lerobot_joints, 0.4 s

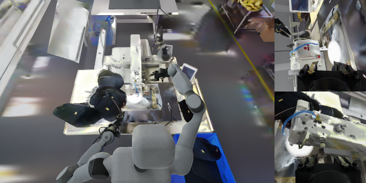R joints 43 64 -98 45 61 6 -56, 755 -122 297, 32 53 -78, 93 0 38, 38. L joints 76 -40 -11 -135 58 19 32, 431 124 217, 82 -39 -42, -38 18 -91, 44. Camera -83 27 1441, 52 -2 -86, -2 -100 1
{"right_j1.pos": 43.5, "right_j2.pos": 63.7, "right_j3.pos": -98.2, "right_j4.pos": 44.7, "right_j5.pos": 60.8, "right_j6.pos": 5.6, "right_j7.pos": -55.6, "right_grip.pos": 43, "left_j1.pos": 75.6, "left_j2.pos": -40.5, "left_j3.pos": -10.7, "left_j4.pos": -135.2, "left_j5.pos": 58.3, "left_j6.pos": 19.0, "left_j7.pos": 31.8, "left_grip.pos": 49}

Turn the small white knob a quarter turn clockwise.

{"right_j1.pos": 43.5, "right_j2.pos": 63.6, "right_j3.pos": -98.4, "right_j4.pos": 45.1, "right_j5.pos": 60.7, "right_j6.pos": 5.6, "right_j7.pos": -55.6, "right_grip.pos": 43, "left_j1.pos": 75.6, "left_j2.pos": -40.5, "left_j3.pos": -10.7, "left_j4.pos": -135.2, "left_j5.pos": 58.3, "left_j6.pos": 19.0, "left_j7.pos": 31.8, "left_grip.pos": 50}
